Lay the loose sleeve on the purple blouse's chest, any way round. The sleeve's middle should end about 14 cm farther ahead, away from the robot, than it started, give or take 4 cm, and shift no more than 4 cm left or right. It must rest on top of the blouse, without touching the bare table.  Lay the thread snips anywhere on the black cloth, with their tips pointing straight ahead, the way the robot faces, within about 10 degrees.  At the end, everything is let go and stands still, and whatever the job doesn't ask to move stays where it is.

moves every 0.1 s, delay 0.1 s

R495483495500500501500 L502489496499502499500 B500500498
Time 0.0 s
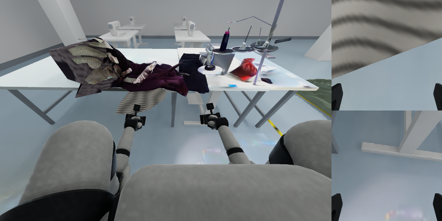C545 R579655389509565576598483503089e573605270 L443656386486565575598522499089e454605268

R490464491500500501500 L502477492498504498500
R486449489500499502490 L502466489498506498500
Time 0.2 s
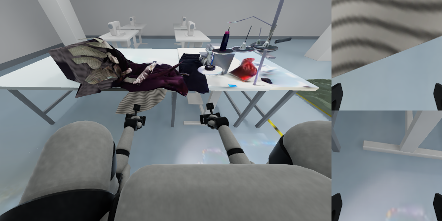C545 R578652387508566575599484504090e573605269 L444654385488566574598521497089e453605268

R487447486499499501490 L502464486497507498500
R486444486500500501489 L503461485496508497500
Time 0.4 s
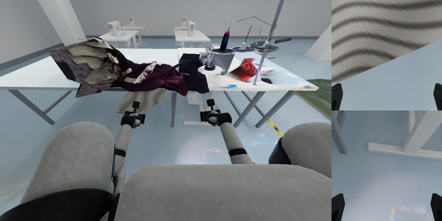C545 R574641385506566575599486505082e574606267 L445646384493567574598520492089e450604265

R486447484499500502495e492503500 L501462484496507497500
R485447484499500502491e489502505 L501461485497507498500
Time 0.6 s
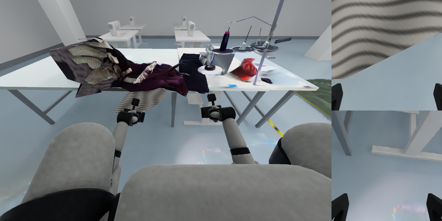C545 R571630381504567574599488506075e573606266 L446639381498569572598517486089e446603264

R485444486500500502495 L504461485496508498500
R485444486500500502491 L504461484496508497500
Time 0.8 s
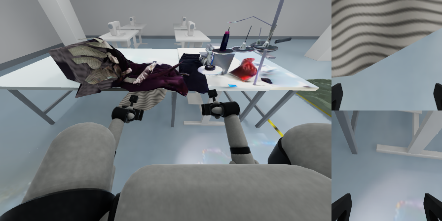C545 R568620377502569573599490506069e571606267 L447631377503571570597515480089e442601263

R485439488501500502494 L503459485497507497500
R484440489503499503491 L504458486497507498500
